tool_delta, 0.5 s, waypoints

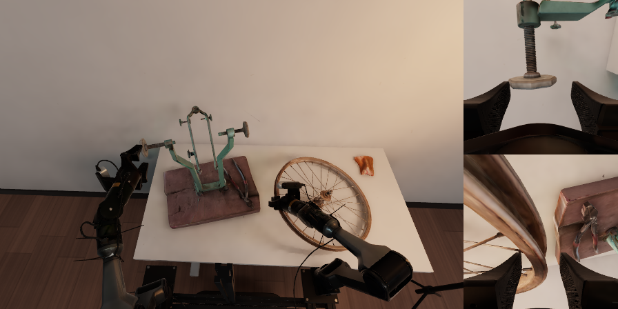R 176 914 401, -27 78 56, -96 -24 -13, 42. L -310 640 435, 10 23 97, -1 97 -23, 72. Camera 1041, -2 82 57, 100 2 0

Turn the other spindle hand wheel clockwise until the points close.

R499499513500499501499 L500492515502499501501
